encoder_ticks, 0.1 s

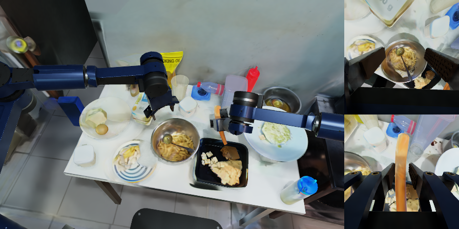R joints 5 63 -88 62 68 74, 532 -117 169, 58 4 -81, 21 -97 10, 28. L joints -13 67 -77 -98 76 -108, 512 118 201, 17 -3 -99, 59 -80 12, 73. Camera 17 -1 931, 56 9 -82, 16 -99 0
2106,2770,1044,2755,2821,2888,28,1902,2816,1171,937,2918,823,73

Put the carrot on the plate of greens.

2102,2752,1032,2746,2830,2906,17,1902,2816,1171,937,2918,823,75
